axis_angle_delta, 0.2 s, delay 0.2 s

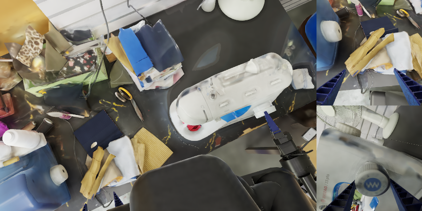R 181 -416 139, 100 7 -4, -1 -40 -92, 71. L 71 232 112, 77 6 -63, 8 -100 0, 103. Camera 176 -10 974, 18 -5 -98, -30 -96 0

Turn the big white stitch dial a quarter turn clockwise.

right position: 0.1 0.2 0.0; rotation: 1.00 0.08 -0.02 23.3; gripper: 6.1
left position: 0.0 0.0 0.0; gripper: 10.3
